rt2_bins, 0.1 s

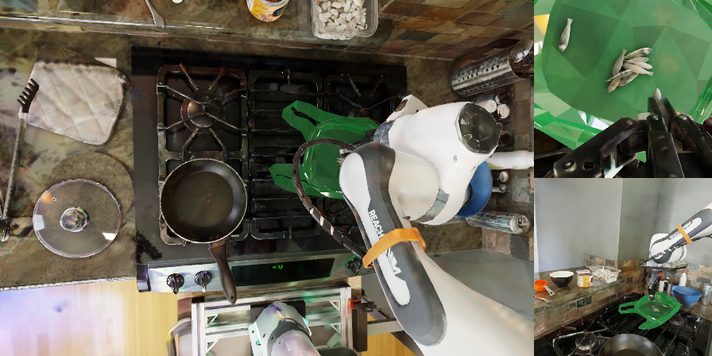R 512 -135 132, 1 -2 -100, -17 98 -2, 6. Camera 452 209 770, -1 -21 -98, 0 -98 21

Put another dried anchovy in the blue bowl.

0 127 125 131 128 128 128 255
